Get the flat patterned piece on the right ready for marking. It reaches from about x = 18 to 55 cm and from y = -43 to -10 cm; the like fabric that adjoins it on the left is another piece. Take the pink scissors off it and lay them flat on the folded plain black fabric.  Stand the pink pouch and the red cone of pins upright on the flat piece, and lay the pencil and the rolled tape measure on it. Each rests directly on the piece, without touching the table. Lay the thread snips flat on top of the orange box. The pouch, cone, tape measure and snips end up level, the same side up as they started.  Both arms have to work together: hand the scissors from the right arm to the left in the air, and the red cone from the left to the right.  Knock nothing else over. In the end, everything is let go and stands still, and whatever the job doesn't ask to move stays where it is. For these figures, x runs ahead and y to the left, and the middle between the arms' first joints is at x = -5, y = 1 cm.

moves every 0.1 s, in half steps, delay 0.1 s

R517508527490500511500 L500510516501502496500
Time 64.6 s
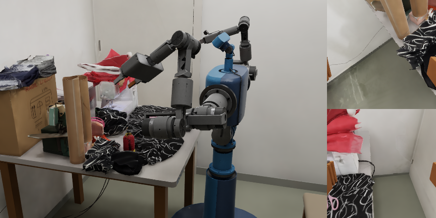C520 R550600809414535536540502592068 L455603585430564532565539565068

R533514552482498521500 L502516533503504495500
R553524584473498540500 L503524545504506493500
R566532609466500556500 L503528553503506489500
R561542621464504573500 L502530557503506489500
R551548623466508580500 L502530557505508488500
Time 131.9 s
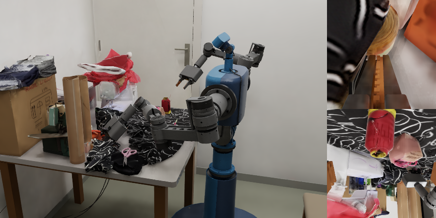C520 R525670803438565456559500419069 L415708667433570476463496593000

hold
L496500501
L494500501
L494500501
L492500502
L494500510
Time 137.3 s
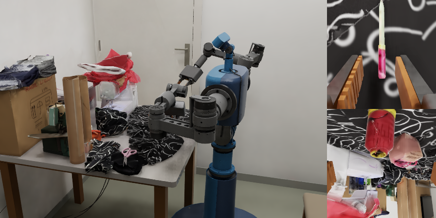C520 R525670803438565456559500419069 L514700736513579560598500479021

L506534509
L502520501
L500510500
L500504502500500502495
L500500502500500502495
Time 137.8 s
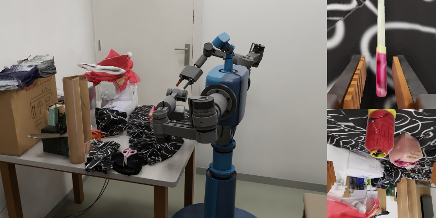C520 R525670803438565456559500419069 L514706738513579560598500479017

L500500500500500500493
L500500500500500498493
L500500500500500500495
L500500500500500500495
L500500500500500500495
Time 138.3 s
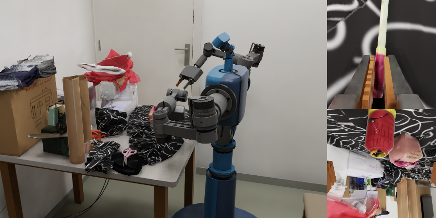C520 R525670803438565456559500419069 L514707738513579560598500479006

L500500500500500500495
L500500500500500500495
L500500500500500500505
hold
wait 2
L500480500
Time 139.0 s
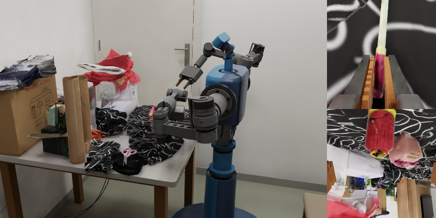C520 R525670803438565456559500419069 L514706738513579560598500479006

L500460500
L489440482500496500500
L479424466498494500500
L455430435496488501500
L439440410496482501500
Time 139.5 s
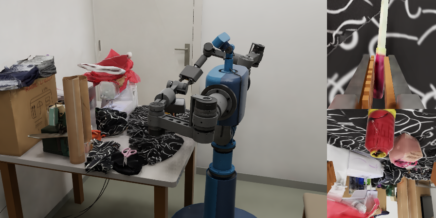C520 R525670803438565456559500419069 L512693733511579560598500482006

L429450404496476501500
L426456407496468501500
L425468420494458499500
L425478430493452498500
L426488440493448498500
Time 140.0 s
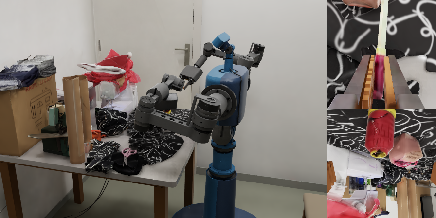C520 R525670803438565456559500419069 L494683709495583556599497513006

L427492444491444498500
L429494445491444498500
L429494447491444498500
L430498451493442496500
L433500455495440495500
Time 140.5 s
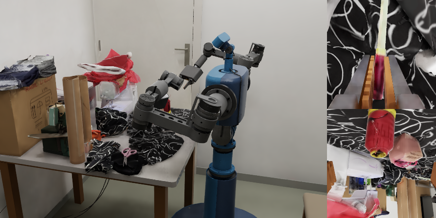C520 R525670803438565456559500419069 L475681694471587540578497562006

L440506463498438492500
L441510471500436492500
L445514478502434489500
L449518484505434488500
L452522487507434488500
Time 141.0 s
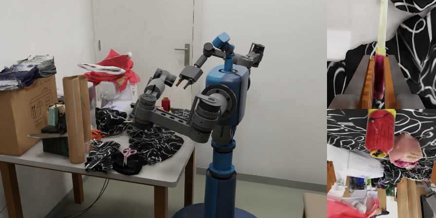C520 R525670803438565456559500419069 L458682686460590518527493596006

L452522489507432488500
L454522491505434488500
L454522491507434488500
L456522490507434488500
L456522490507436488500
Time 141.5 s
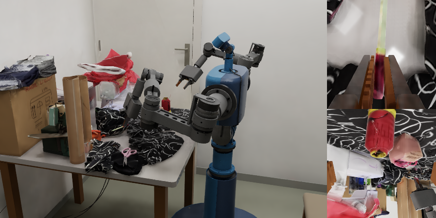C520 R525670803438565456559500419069 L444688683465594500463486592006

L464522494509448494500
L472524496508458500500
L474526496507464504500
L474526496510466506500
L475528498510468508500
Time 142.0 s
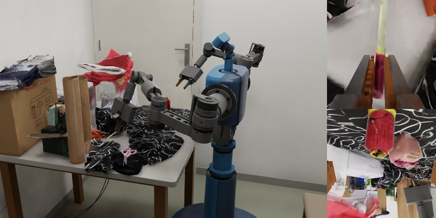C520 R525670803438565456559500419069 L436694681468595493427480566006

L475528498511468510500
L479524497508472508500
L480518495506478507500
L486512493504482507500
L487508491504484507500
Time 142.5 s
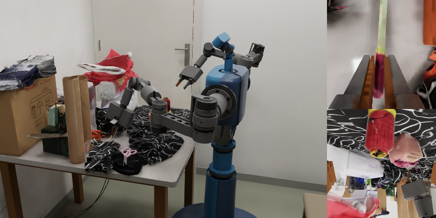C520 R525670803438565456559500419069 L430700680463593492415470543006

L487506489501486506500
L485506489501488506500
L487504489501488506500
L488504486501492506500
L490502486501492506500
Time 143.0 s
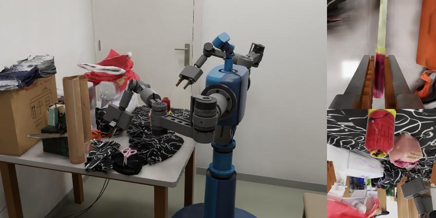C520 R525670803438565456559500419069 L427701678459591489412464532006

L488502484499492506500
L494502493
hold
hold
hold
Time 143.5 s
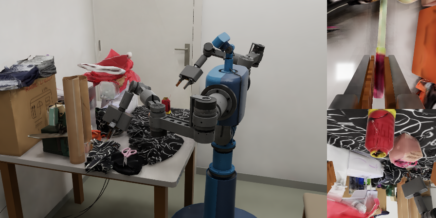C520 R525670803438565456559500419069 L425701676456589488412461528006

L496502493499500502500
L495504487496500507500
L492506483494500510500
L492506485494500510500
L493504487494500508500
L493504489493500506500
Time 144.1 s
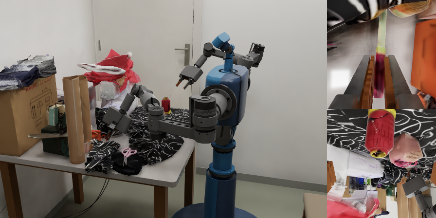C520 R525670803438565456559500419069 L423703673450585484415456530006

L493506489495500503500
L495506489495500503500
L495504489495500505500
L494504491495500505500
L497504495
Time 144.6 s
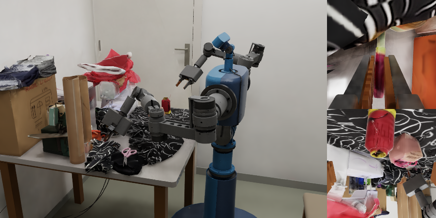C520 R525670803438565456559500419069 L422704670447582480417454532006

hold
hold
hold
L497498503498502500500
L493498506499504502500
L498500507499504502500
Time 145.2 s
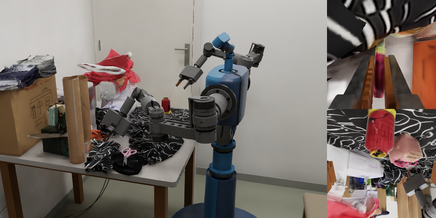C520 R525670803438565456559500419069 L421704669446581478418454532006

L502500508500506500500
L505500511500506500500
L507500513500506500500
L509500512500508500500
L509500512500508500500
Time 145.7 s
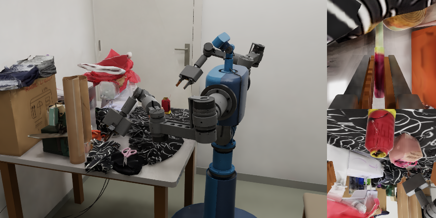C520 R525670803438565456559500419069 L422704672444581481420453537006

L507500511500506500500
L507500513500506500500
L507500513500508500500
L509500512500508500500
L506500509500506500500
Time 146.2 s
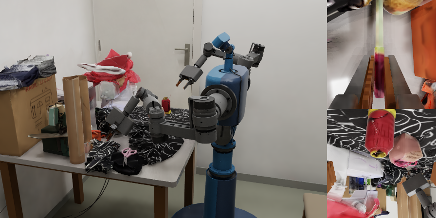C520 R525670803438565456559500419069 L424704676443581485423453542006

L506500509
L503500505
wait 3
L501500494
L501500485499498502500
L493500481
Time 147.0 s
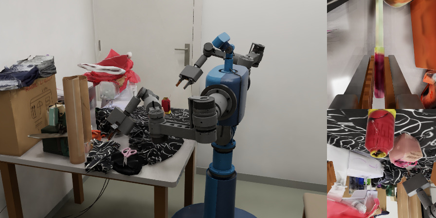C520 R525670803438565456559500419069 L425704677442581487424453544006

L486500477498496500500
L484500475
L485500479
L490500486
L497500495
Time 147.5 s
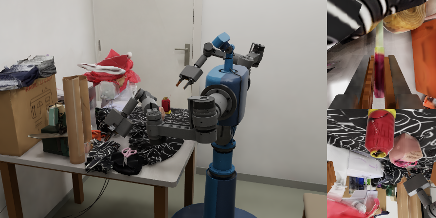C520 R525670803438565456559500419069 L422704671442580484423453543006

hold
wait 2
L499498506
L498498511502500501500
L501498512502502501500
L506500515500504500500
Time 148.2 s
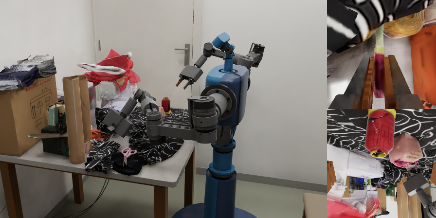C520 R525670803438565456559500419069 L421704671442580484423452542006

L510500514500506500500
L512500514500506500500
L511500512500508500500
L511500512500508500500
L511500512500506500500
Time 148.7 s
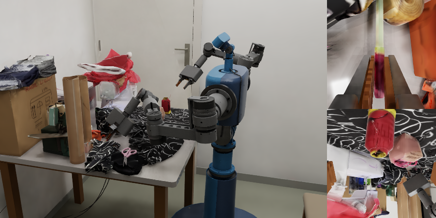C520 R525670803438565456559500419069 L424704675441580488426452547006

L511500512500506500500
L512500514500508500500
L512500514500508500500
L506500507
hold
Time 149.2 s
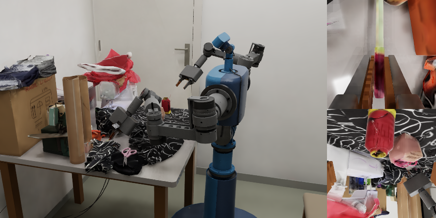C520 R525670803438565456559500419069 L427704679440580492429452551006

hold
hold
L499500496498494500500
L500500490498490500500
L492500483500490500500
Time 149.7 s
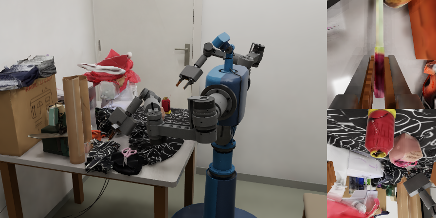C520 R525670803438565456559500419069 L427704677440580490428452550006

L483502480500490500500
L480500478500490500500
L480500478500492500500
L480500478500492500500
L480500478500492500500
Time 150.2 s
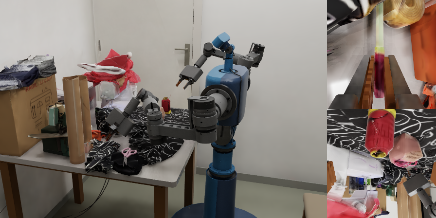C520 R525670803438565456559500419069 L423704673441579486425452545006

L487500491
L492500502500500500500
L498500511500504500500
L503500514500506500500
L508500515500508500500
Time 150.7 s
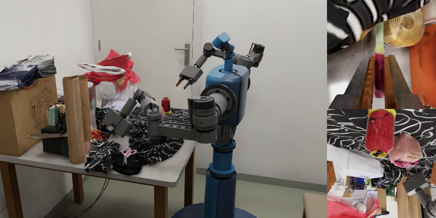C520 R525670803438565456559500419069 L420704671442580484423453543006

L512500516500508500500
L514500515500510500500
L514500513500512500500
L514500513500512500500
L513500511500510500500
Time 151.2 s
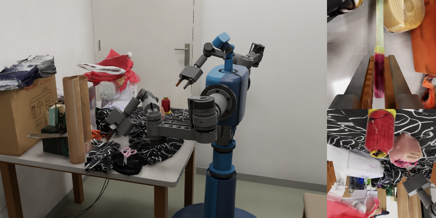C520 R525670803438565456559500419069 L424704676441580490428453550006

L513500511500510500500
L515500513500512500500
L515500513500512500500
L513500511500512500500
L508500506500506500500
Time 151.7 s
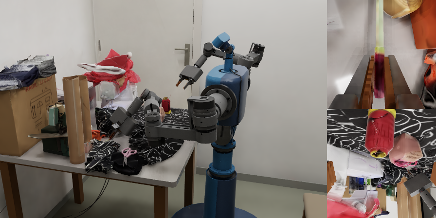C520 R525670803438565456559500419069 L428704679440580496434452558006

hold
hold
hold
L505492497503500497500
L511486493508502492500
L503474495513502486500
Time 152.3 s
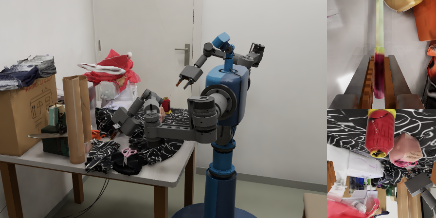C520 R525670803438565456559500419069 L429703679441581499434453559006

L495462497517500484500
L491456498520498481500
L489458497520500481500
L480468495519500483500
L474480494519498483500
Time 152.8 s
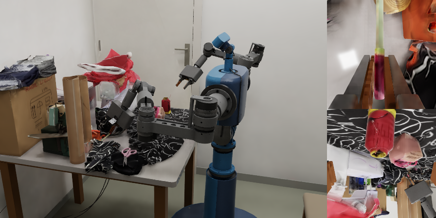C520 R525670803438565456559500419069 L428694679455588513427455552006

L469484493518498481500
L465486492518498481500
L470488495515498484500
L474490496513498486500
L485494497509498494500
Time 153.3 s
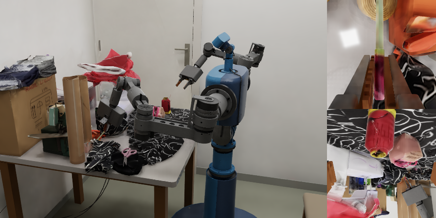C520 R525670803438565456559500419069 L421691677469592526420461545006

L495498497
hold
hold
hold
L498506499
L495508495
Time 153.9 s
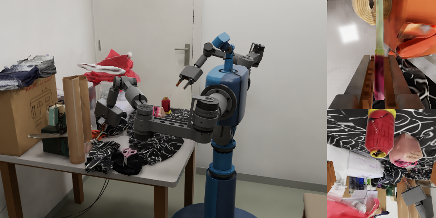C520 R525670803438565456559500419069 L419690677470591528419461543006

L492512494502498501500
L490516492
L489518490
L487516491
L495510497500502502500
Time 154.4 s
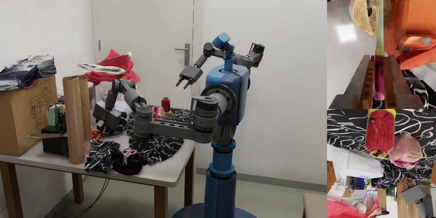C520 R525670803438565456559500419069 L417693675469591529419459542006

L503504503
L508500506500504500500
L511500510
L511500512500504500500
L512500514500506500500
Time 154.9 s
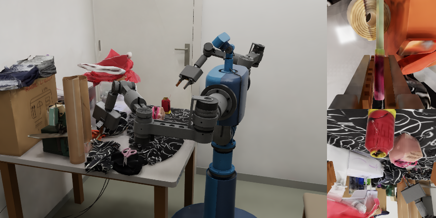C520 R525670803438565456559500419069 L417694675469590530420458543006

L514500515502506500500
L514500515502506500500
L514500515500506500500
L514500513500506500500
L508500508
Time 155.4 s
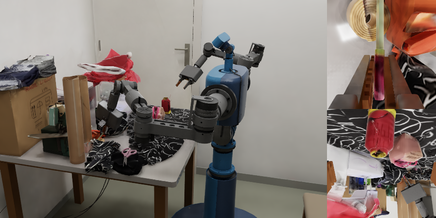C520 R525670803438565456559500419069 L420694679471590532422458547006

hold
hold
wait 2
L505500503498502500500
L507500504498504500500
L512500507500506500500
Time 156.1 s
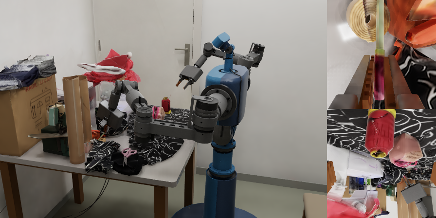C520 R525670803438565456559500419069 L421694680471590532424458549006

L517500510500508500500
L519500512500510500500
L519500512500510500500
L517500510500508500500
L517500510500506500500
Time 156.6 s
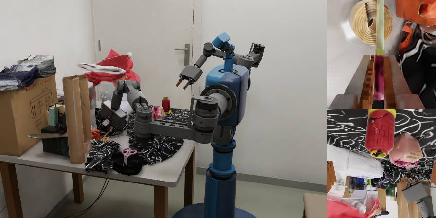C520 R525670803438565456559500419069 L426695683474591534427459555006

L507494504
L500490498
L498480499
L498472500
L500470502
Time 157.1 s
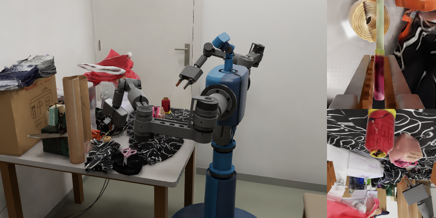C520 R525670803438565456559500419069 L428692684475590535429459557006

L503470503
L502482501
L500496500
hold
hold
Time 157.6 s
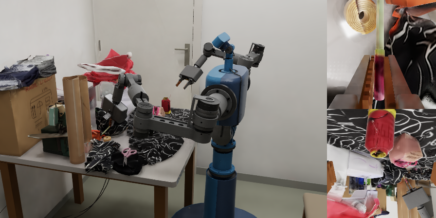C520 R525670803438565456559500419069 L428687684475590535429458557006

L517490496
L535480493
L548474494493514506500
L554472493486528510500
L547478499477544516500
L536486504472558521500
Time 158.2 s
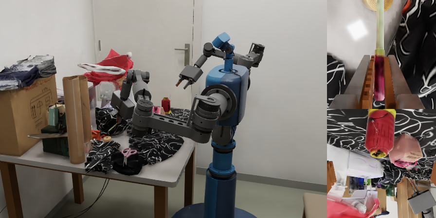C520 R525670803438565456559500419069 L439682683476592531441460570006

L535490508471562524500
L535490508469560524500
L537490507469562524500
L537490509473562523500
L544492512481562523500
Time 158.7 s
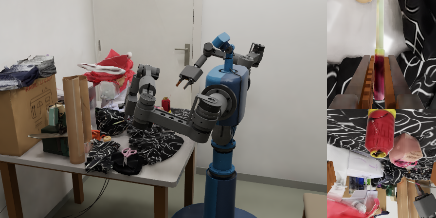C520 R525670803438565456559500419069 L448679684471593521499478597006

L551494514485564522500
L555498513491566521500
L557498515497566519500
L561500520500564518500
L561502524502562516500
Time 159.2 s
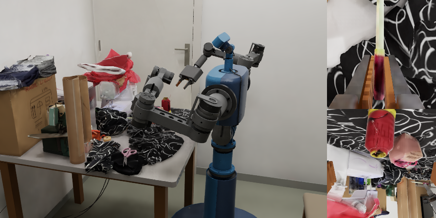C520 R525670803438565456559500419069 L464678689468589532560493580006

L565504531503562514500
L569504539505560511500
L573506546508558506500
L574508550509556502500
L574508552511556502500
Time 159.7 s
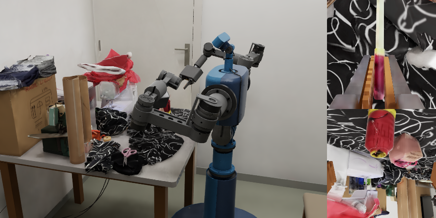C520 R525670803438565456559500419069 L481678699482584551594500533006

L575510554511556502500
L577516562508550500500
L579522569508546500500
L574538585506532501500
L569552598502518500500
